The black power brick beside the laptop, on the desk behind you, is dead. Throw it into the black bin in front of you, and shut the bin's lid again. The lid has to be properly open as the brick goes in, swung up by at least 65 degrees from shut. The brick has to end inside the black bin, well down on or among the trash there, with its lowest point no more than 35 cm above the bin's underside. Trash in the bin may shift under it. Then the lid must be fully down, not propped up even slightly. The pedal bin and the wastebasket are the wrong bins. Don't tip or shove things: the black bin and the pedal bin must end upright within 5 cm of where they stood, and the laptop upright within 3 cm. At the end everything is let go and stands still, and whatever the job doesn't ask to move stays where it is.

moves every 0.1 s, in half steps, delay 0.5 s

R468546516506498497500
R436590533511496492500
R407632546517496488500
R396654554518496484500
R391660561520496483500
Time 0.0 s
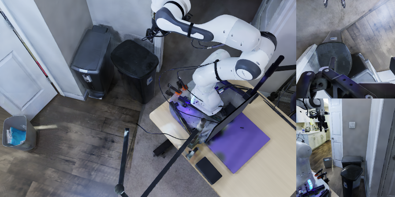C563 R513763478496600501424498434088e613711410

R389656565520496483500
R389652565520498485500
R387650563518498486500
R385650561519498487500
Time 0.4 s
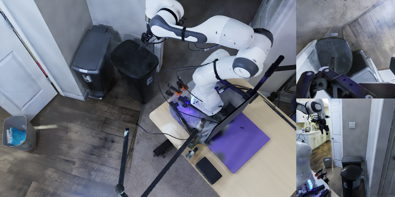C563 R505775481498600507426503433088e608708413

R379650560517496488500
R378656556515496488500
R378664554513498490500
R382672552513498490500
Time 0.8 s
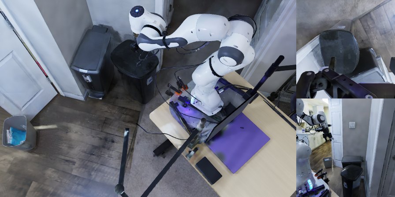C563 R491799489505598519429517432088e590702425

R385678549513500490500
R391684542515500490500
R399686541517500490500
R409686542521500487500
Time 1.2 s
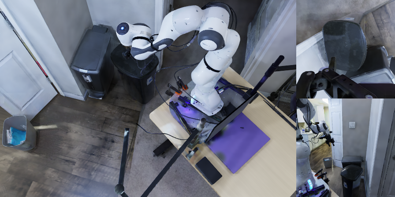C563 R478821497512594530433530432088e569702444

R415686543523498487500
R419684545524498487500
R419684547524498487500
R419684547526498486500
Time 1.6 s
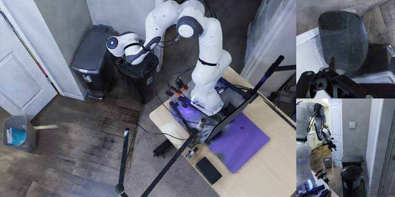C563 R464846502515592537436538433088e548714466

R420686549526498486500
R435632541521498491500
R450580531516500496500
R465530527512500498500
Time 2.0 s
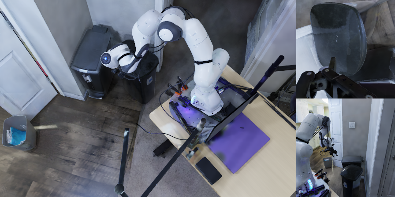C563 R455873506520587545440547435088e529734474

R473496526510500501500
R479484525508500501500
R486484520508500499500
R491490511506500499500
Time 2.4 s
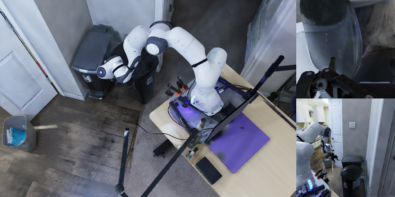C563 R448898509525582552445556438088e515757474

R497498504
hold
R502506500
R502504500
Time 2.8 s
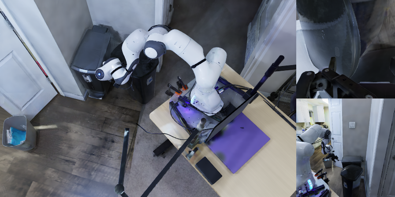C563 R445901511525581554444557440088e513763473

hold
hold
hold
hold
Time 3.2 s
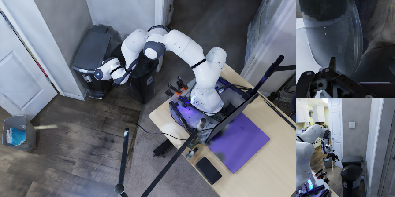C563 R444899512525579556444559441088e513764472

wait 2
R508532517511494492500
R513564535523490487500
R517594550532484482500
R513614553536482481500
R509620555538482481500
R506618558540482481500
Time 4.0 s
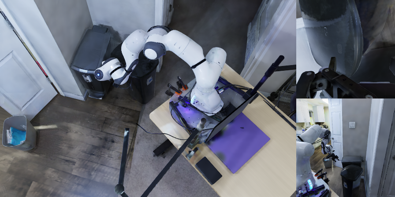C563 R444900513525579556445559441088e512765472

R511608565534486485500
R519602570529488488500
R530586573517492494500
R538570576510496497500
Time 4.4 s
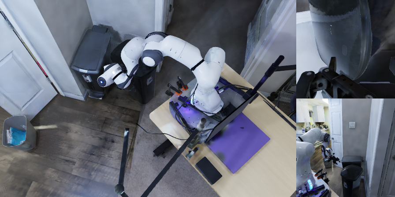C563 R448911520527568568455572446088e510777468

R535552566
R529542555
R519518538
R514498528
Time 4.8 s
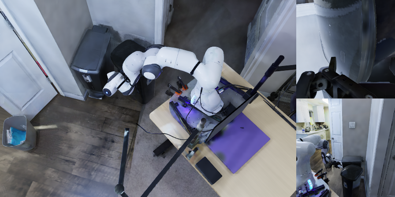C563 R453927528527553580466583456088e510798463

R506470517497500504500
R505446509495500505500
R509420505494500503500
R515398506494500503500
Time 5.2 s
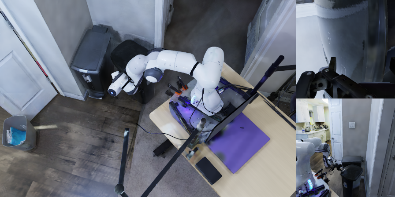C563 R459933537527548583468586460088e513807465

R528384514490502503485
R539376521488502504485
R556372529483506506475
R569372537477508509485
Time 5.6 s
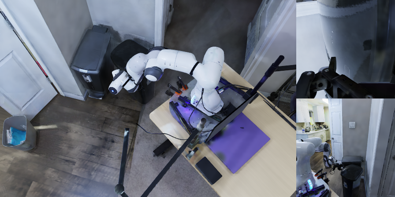C563 R459931540526548584468586461088e512804466

R582370544471510512482
R591368549470510514489
R600370554468510514490
R606372555467508512495
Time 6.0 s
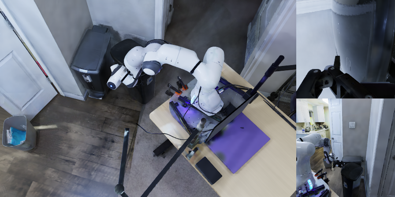C563 R458916543526549583467585460074e510788468

R610382558467508510491
R613392560467506510500
R615408562467506510491
R615422564467506510500
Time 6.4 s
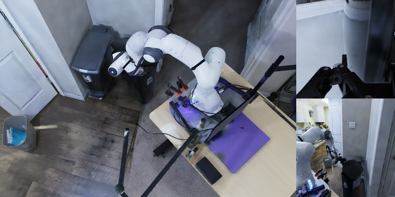C563 R464899553526558577459579455054e514767475

R615436564467506508500
R611446566467506510500
R605458563469504510500
R599468562471504510500
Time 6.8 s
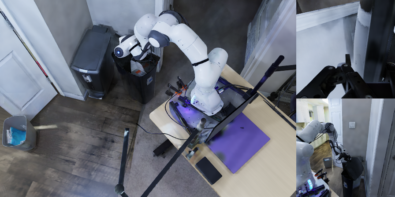C563 R476882567525568569452571448044e524749483

R588480555473502510500
R577488548475502511500
R560496541479500513500
R547498536481498513500
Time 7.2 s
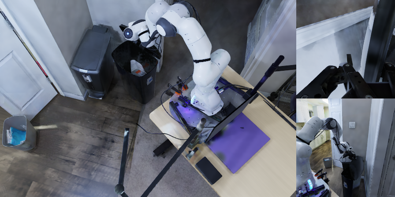C563 R492873582524577559447562442040e537739491

R514476512482498514500
R487456490480498519500
R459414465486498516512
R447376450489496511512
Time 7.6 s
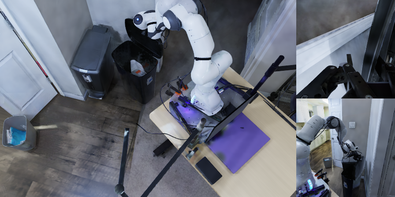C563 R506870593524583551443554438040e546737497

R463394450493498505510
R488426453494498501500
R507466461494500499500
R518492467492500499500
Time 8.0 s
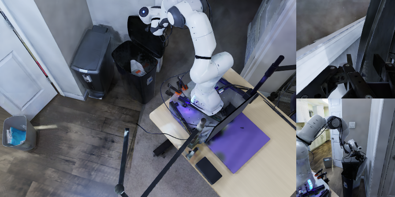C563 R510868598519588544440546434041e552736500

R517500474492500501500
R513498478494500501500
R510492483
R507490489
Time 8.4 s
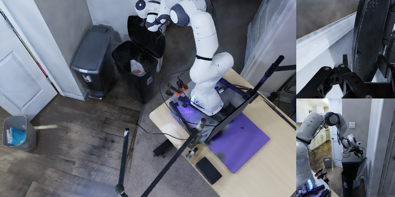C563 R502854595515588544439544434053e555729496

R501490494
R499494496
hold
R496504501
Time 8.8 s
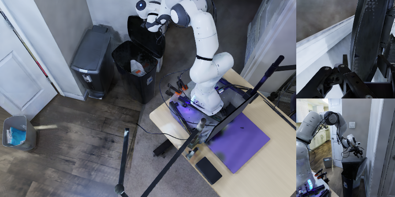C563 R504855593516589542439543433053e555728495

R496504503
R497504504
R497504504
R497504504
